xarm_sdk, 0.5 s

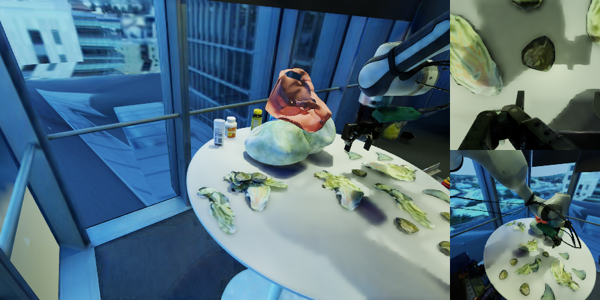R 639 -225 89, 0 -3 -100, 36 93 -2, 76. Camera 312 557 444, 73 -48 -48, -53 -85 5
arm.set_servo_cartesian([639.4, -224.9, 88.6, -178.6, 0.6, 159.1])
arm.set_gripper_position(735)

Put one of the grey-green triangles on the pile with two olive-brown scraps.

arm.set_servo_cartesian([666.6, -293.1, 82.2, -180.0, 0.1, 150.9])
arm.set_gripper_position(729)
